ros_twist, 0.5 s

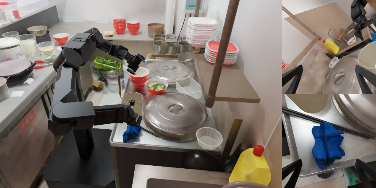R 344 -278 116, 12 41 -90, 98 -21 3, 99. L 349 74 301, 44 -90 8, -56 -34 -75, 98. Camera 500 -1114 903, -9 82 -56, 99 11 0

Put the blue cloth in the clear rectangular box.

right_twist: {linear: {x: 0.003, y: 0.030, z: -0.140}, angular: {x: -0.02, y: 0.01, z: 0.09}}
right_gripper: {position: 0.100}
left_twist: {linear: {x: 0.000, y: 0.000, z: 0.000}, angular: {x: 0.00, y: 0.00, z: 0.00}}
left_gripper: {position: 0.100}
